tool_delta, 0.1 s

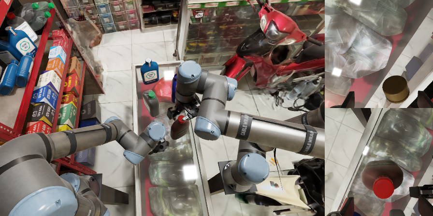R 77 778 385, 0 100 0, -86 0 -51, 88. L -87 970 366, -18 93 32, -86 1 -51, 87. Camera 1025, -2 88 48, 100 2 0

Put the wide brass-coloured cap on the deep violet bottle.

R500500500 L490512495487488477501
